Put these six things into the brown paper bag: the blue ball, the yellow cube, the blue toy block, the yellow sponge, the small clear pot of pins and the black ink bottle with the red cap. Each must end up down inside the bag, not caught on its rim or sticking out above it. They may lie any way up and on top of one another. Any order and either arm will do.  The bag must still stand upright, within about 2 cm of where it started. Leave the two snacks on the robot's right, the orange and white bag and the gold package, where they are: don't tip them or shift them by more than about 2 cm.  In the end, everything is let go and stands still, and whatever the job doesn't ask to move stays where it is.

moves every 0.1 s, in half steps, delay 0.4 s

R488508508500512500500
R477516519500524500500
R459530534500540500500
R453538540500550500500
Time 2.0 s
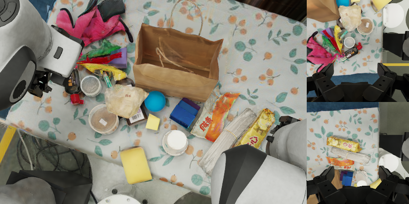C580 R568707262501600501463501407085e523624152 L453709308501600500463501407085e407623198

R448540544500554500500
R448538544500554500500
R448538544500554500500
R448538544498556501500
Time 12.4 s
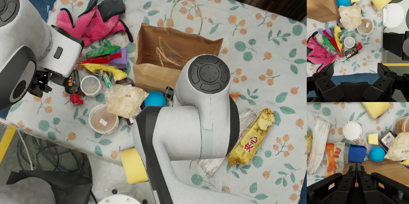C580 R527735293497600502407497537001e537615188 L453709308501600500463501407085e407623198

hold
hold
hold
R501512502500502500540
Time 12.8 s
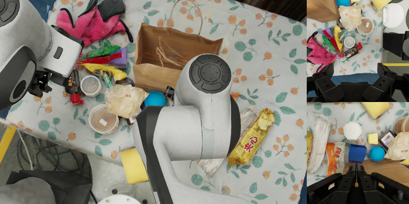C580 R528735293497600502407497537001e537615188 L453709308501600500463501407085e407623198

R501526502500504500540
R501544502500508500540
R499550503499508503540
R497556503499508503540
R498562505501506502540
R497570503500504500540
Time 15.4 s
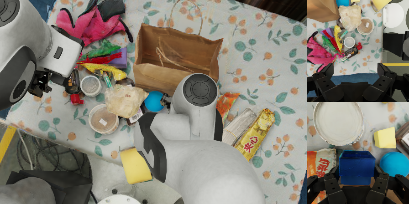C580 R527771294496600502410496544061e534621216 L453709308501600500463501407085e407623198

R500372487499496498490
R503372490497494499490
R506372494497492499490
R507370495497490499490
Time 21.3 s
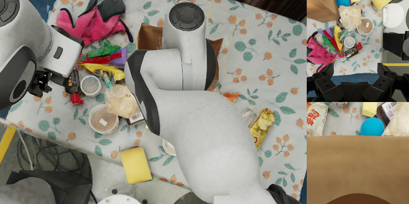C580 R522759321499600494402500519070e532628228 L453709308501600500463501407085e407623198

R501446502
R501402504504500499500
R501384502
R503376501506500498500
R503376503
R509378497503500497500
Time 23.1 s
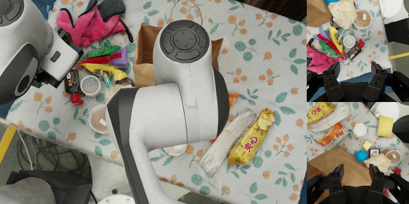C580 R514713292500600499412500453050e537615182 L449723314501600500435500424062e408619209

R500622500503448501500 L490584520500548500500
R503614503502454499500 L495576517500542500500
R503600503500458500500 L496568514502538499500
R501566504502470499500 L500548506502526499500
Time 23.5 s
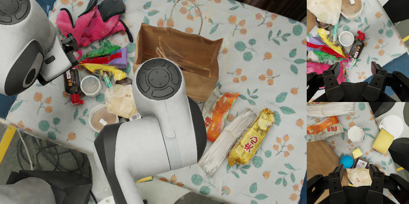C580 R509731285500600499436499423050e537616184 L446740320501600500412500452062e412616224

R501544502503482501500 L500536500500516500500
R500516500502492499500 L501514502500508500500
R499504498 L501504502
hold
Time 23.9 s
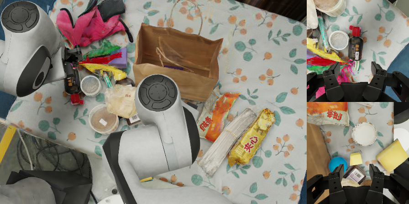C580 R510753285501600499463499407050e534616197 L445755322500600500402500479062e417616237

hold
hold
hold
R499522498 L501522502
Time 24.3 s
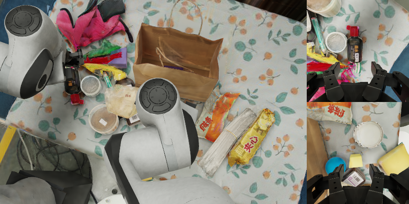C580 R509755285500600500466500406050e533617199 L445756322500600500402500481062e418616239

R499546498500502500500 L503546501500502500500
R498574501501504502500 L503576501
R496584501 L503586503
R495570504 L501574504
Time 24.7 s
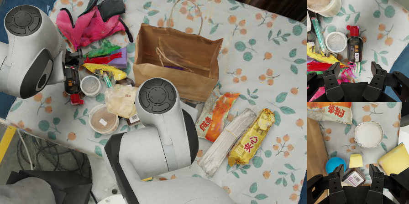C580 R510755285501600499465500406050e532617202 L445756322500600500402500481062e420616242

R497556503 L501558504
R498536505 L503538503
R499530503 L501532502
R499518503500502500460 L499518503500502500460
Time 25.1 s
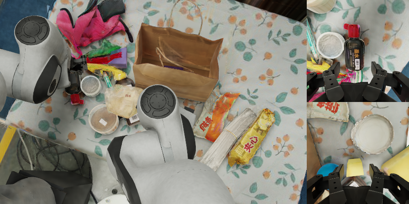C580 R509771284500600499464500407050e529620212 L445772322500600500402500482062e428619254

R499508503500502500460 L501508502500502500460
R499500503500500500460 L503500501500500500460
R501500502500500500463 L501500497500500500460
R500500500500500500467 L501500497500500500460
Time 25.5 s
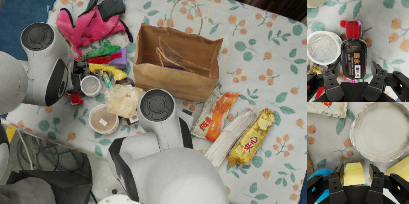C580 R509777285500600499463500407046e526623219 L445779322500600500402500482058e433622261

R500500500500500500467 L501500497500500500460
R500472500500500500467 L501472497500500500460
R500442500 L499444498
R502398499 L506404500497498497490
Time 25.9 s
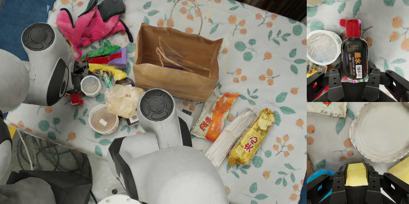C580 R509777285500600499463500407033e526623219 L446778323500600500402500482044e433622260

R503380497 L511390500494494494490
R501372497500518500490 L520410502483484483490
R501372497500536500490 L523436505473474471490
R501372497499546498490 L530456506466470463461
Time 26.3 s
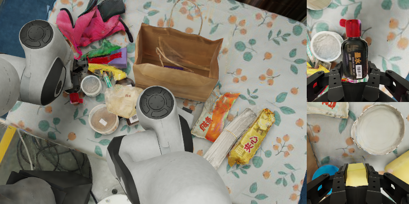C580 R509766285500600500463500407033e529620209 L446768323501600500402501482044e428619253

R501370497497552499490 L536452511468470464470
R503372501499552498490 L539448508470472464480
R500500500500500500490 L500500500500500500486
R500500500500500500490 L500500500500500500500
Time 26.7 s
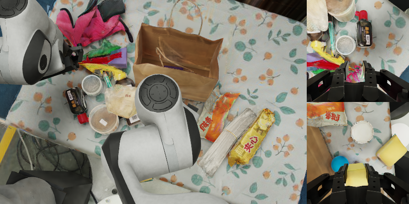C580 R509739285500600500443500418033e536616189 L451753323520597485408513463020e419616243

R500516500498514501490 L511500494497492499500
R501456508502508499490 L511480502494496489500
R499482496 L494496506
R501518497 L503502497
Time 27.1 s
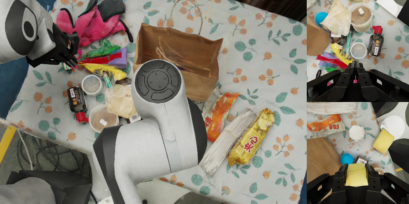C580 R509729285500600500429500430033e539616178 L455748323532592479414519453001e419616244

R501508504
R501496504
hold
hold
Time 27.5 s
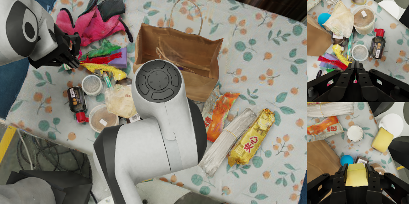C580 R509725285500600500428500431033e538615179 L455747323534591478415520452001e419616244

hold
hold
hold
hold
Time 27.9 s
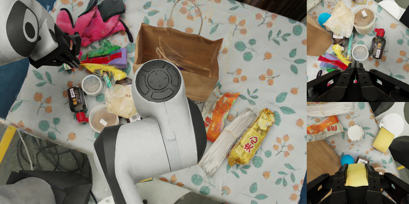C580 R509725285500600500428500431033e538615179 L455747323534591478415520452001e419616244

R501466502501514502490 L496508482506504506540
R503432501501528502490 L494516464512510515540
R519410519498540501490 L492526435521514524540
R532420537497550499490 L491530420526518531540
R558458573498554501490 L487530422526518531540
R570482590498552501490 L488528430523516528534
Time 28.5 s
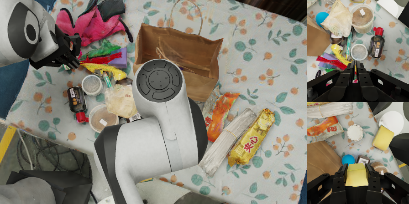C580 R510716286499600501418500442033e538615179 L454749319526595481411516457018e417616239

R576500601498552501490 L488518455517510519525
R571500604497552499490 L492512465514508514516
R517502596497548499490 L493504486506504506507
R471504587498542501490 L497500497
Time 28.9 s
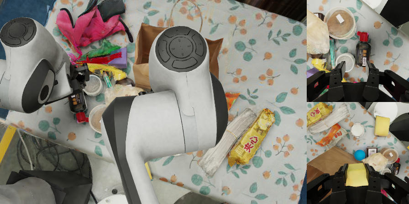C580 R521708298499600501403499474033e537616183 L453755305507600494405505470050e414616229

R447504561498530501490
R465502540500520500490
R493498515500510500490
R499498503
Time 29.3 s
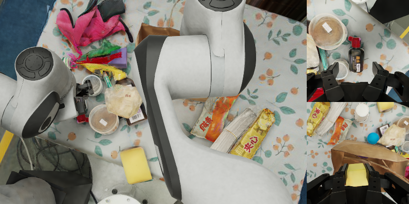C580 R527709319500600500400500510033e536617200 L452756301500600500404500473066e413616224

hold
hold
hold
hold
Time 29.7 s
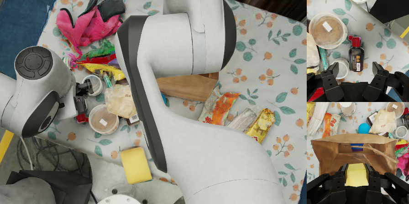C580 R522709324500600500402499519033e534618207 L452756301501600500404500473066e413616224

R497524499498500501490
R497548497496500501490
R497586497494500502490
R497602497494498502490
R495616493492498503490 L500524500
R495620491492500503490 L498546501500502500500
R495610491490500501490 L498574501500504500500
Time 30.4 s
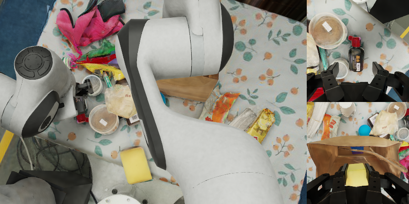C580 R522721322499600497402500519033e534620212 L452756301501600499404500473066e414616226

R494596489488500502490 L499580504
R494568494492500503490 L503570503
R496552499497498503490 L503556503
R498538501 L503538503
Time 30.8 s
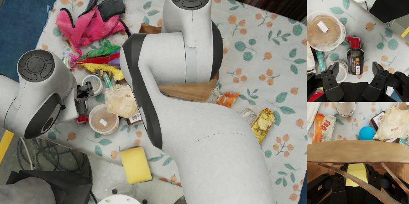C580 R521743320499600491402500519033e533623220 L451765301500600499403500475066e419616234

R499532498 L501530502
R501516502501500502514 L501516504500502500460
R500504500501500502513 L503504503500502500460
R499498503500500500513 L503496503500500500460
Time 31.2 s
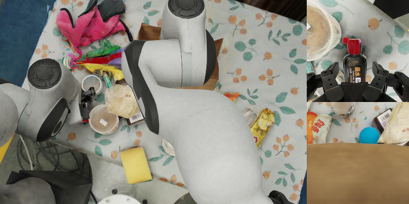C580 R521755318498599486402500518033e532627227 L451777301500600499403500475066e429618249

R498500501500500500506 L502498499500500500460
L502498499500500500460
L500498500500500500460
L500498500500500500460
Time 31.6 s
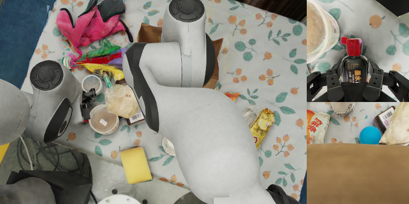C580 R521757318497599487402500518046e532628228 L451779301500600500403500476045e432619253

hold
hold
hold
hold
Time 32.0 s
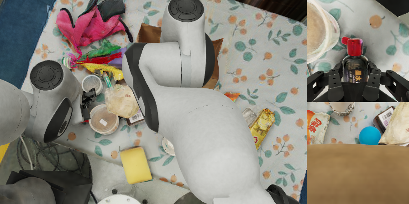C580 R520757318497599486402500518046e532628228 L451779301500600500403500476045e431619253

hold
R501472504 L500472500
R502444506 L500444500
R504400511508500499500 L504406505499498498490
R507382513514500497500 L505392509496496495490
R505374509513500495500 L515408518483484483490
R504376505509500497500 L519428523472474469490
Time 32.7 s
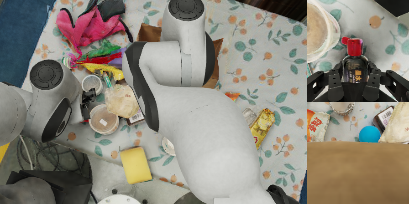C580 R521753320497599487402499518046e532626225 L452774302500600500403500476045e426618246

R501374508508500497510 L526446533468472463490
R499372504508500497510 L530444536470472462490
R490374501503496501507 L534440537472474461490
R481374500501492504500 L530442538472472463490
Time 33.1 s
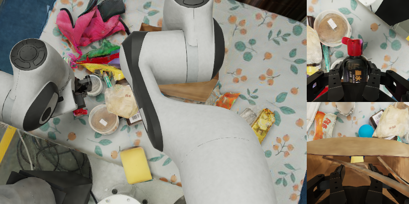C580 R521727323499600497402499518046e533621214 L454755304513599490407509464045e412616230

R458384506498490507500 L528442539470472464490
R438394511500492506500 L531442540470472464490
R403430515498492505500 L532440542472472463490
R385458522499492504500 L531442540472472463490
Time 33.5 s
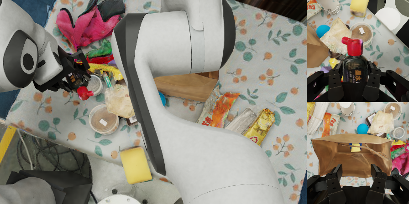C580 R519700324498600501401498515056e534618206 L460742311542588477422522441045e410616234

R385480523499492504500 L532440537472472463490
R397482521499494504500 L530444538473472465490
R433482513 L536442536473470465490
R453488510498498501500 L537444534472470463490
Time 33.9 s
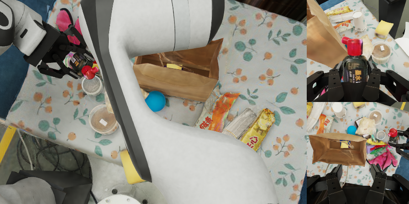C580 R498683328493600501401493507056e531619209 L467728319572564472446525419045e412616241

R482496504 L540446530472470463490
L544448529470470464490
R503498497 L544454523474472469490
R503498497 L542460517479474471490
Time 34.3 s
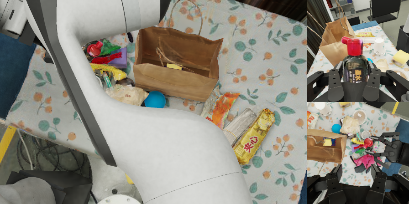C580 R484681331491600500401491505056e528622215 L474715326591537479471517406045e415617245

L532472512484482480490
L522480509490488484490
L507492508496494495490
L502500506
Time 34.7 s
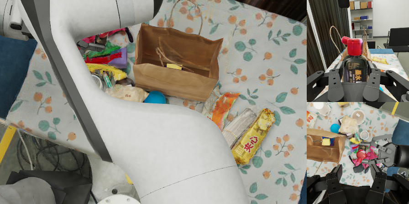C580 R484680331491600500401491505056e527622216 L482707329598515491490504401045e416617247

L501504504
hold
hold
hold
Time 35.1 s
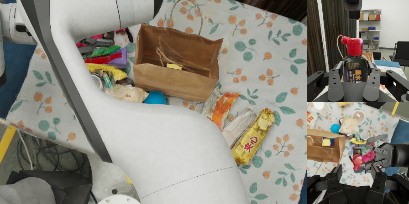C580 R485680331491600500401491505056e527622216 L484704330600508495495500400045e415617246

hold
hold
hold
hold
R497522499
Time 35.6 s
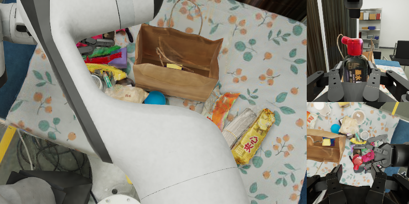C580 R485681331491600500401491505056e527622216 L484704330600508495495500400045e415617246

R494542500
R492560501
R490560501
R494544500
R494532500
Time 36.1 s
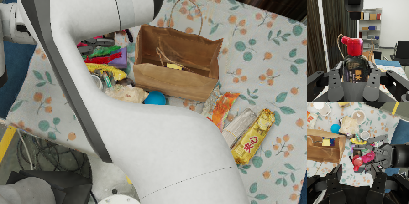C580 R484685330491600500400491505056e527622216 L484704330600508495495500400045e415617246

R496512501501500502460
R498504501500500500460
R498500501500498500460
R500500500500498500460
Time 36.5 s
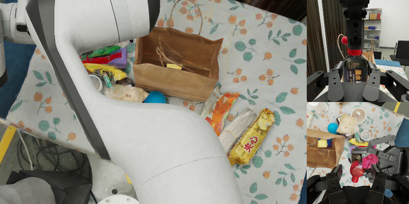C580 R483694330491600500400491505056e527622216 L484704330600509495495500400045e415617246

R498498501500500500467
R500498500500500500474
R500500500500500500474
R500500500500500500474 L500500500500500500529
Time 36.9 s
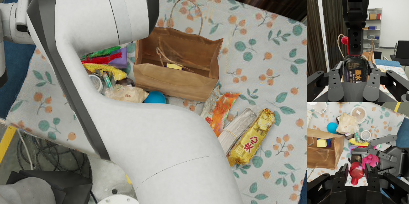C580 R483695330491600500400491504026e527622216 L484704330600509496495500400045e416617246

L499500498500500500529
L499500498500500500529
L497500499500500500521
R522494496499502498490 L477498500506506506523
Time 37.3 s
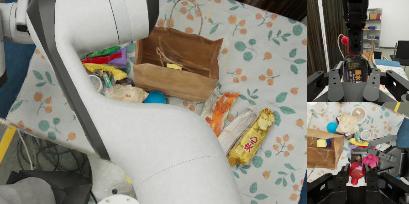C580 R483695330491600500400491504026e527622216 L484704331600509495495500400045e416617246

R546488492499504498490 L455498499512512515514
R578480487499508496490 L442506486518520526511
R593478482500510494490 L445516471521524531500
R607484477499512492490 L473542442525528536500
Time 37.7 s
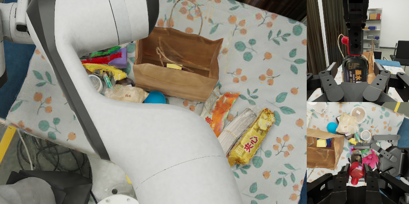C580 R485694330492600500400492505026e528621215 L482705330599512493493503400077e414617245

R615488477499512492490 L494556424527528535500
R597526481499510498490 L509566410527528535500
R574562487501508502490 L505566411527526535500
R523608494503504508490 L506564415530526536500
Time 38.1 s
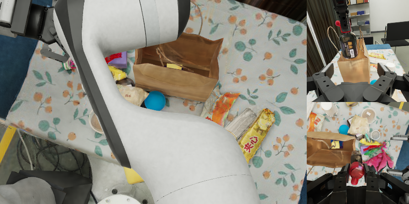C580 R502691327496600500401496513026e531620210 L473708325593532481476514404085e411616240

R496622499504500511490 L511562416530526536500
R480622503504500518490 L517562416528526537500
R485622505502500518490 L520560419528526537500
R487618505502500518490 L528556422530526536500
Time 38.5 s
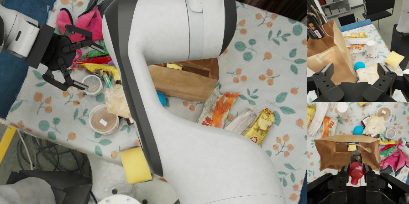C580 R518705324495600500402495518026e534619208 L475724304573562472448524418085e404617227

R485618505502500518490 L533556420530526536500
R482602504501500515490 L536556422528526537500
R487588505500500513490 L539554423527526535500
R489560506501500508490 L539554425529526534500
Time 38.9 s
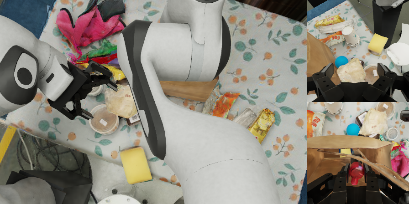C580 R515727324484599501403484518026e534620213 L479735289552581473429524434085e402618218

R492548503 L540554427532524536500
R496534501 L536550434528522532500
R496528501 L533542442523520528500
R501514502501500502516 L523528464516514520500
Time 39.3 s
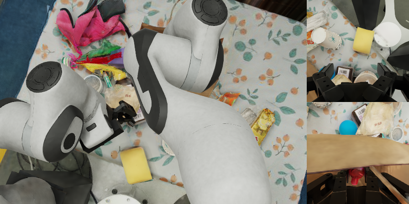C580 R512746325475597501405475518026e533624222 L487746272524595483412514455085e405618214

R500504500501500502516 L517518477513510512500
R500498500500500500516 L509506495506504504500
R498498501500500500509
L501498504e504502492
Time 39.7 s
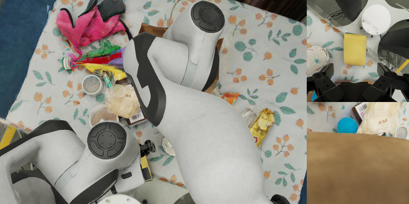C580 R512752325475597501405475518026e533626225 L492756259502600497405501470085e414617215

Le503502490
L504498499
hold
hold
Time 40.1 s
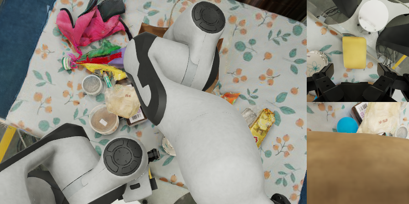C580 R512752325475597501405475518042e533626226 L493757258500600500404500472085e417617215

hold
hold
L501522502
L501546502
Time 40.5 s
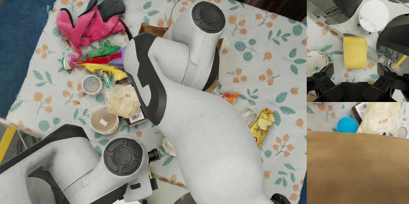C580 R512752325475597501405475518042e533626226 L494757258500600499404500472085e419617215

L503576501
L503584503
L505572502
L505558502
L505538502
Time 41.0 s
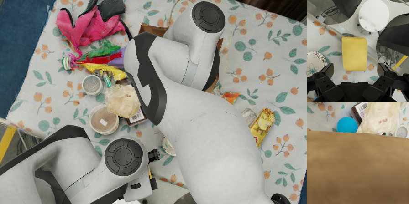C580 R512752325475597501405475518042e533626226 L493765258500600499404500472085e426617222

L504532501
L503516501502500499460
L504508499500500500460
L504500499500500500460
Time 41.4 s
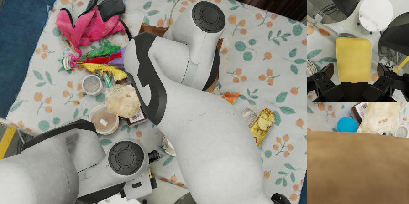C580 R512752325475597501405475518042e533626226 L493777258500600500404500472085e439618238

L502500499500500500460
L500500500500500500460
L500500500500500500460
L502500499499500498460
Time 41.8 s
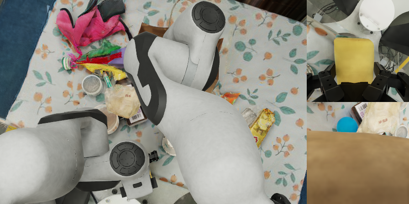C580 R512752325475597501405475518042e533626226 L494779258500600500404500472062e442619245

R504474499 L502474499499500498460
R506450500 L500448500
R512408498502500493500 L494404500e404476330
R515390495502500487500 L494376496e365490310
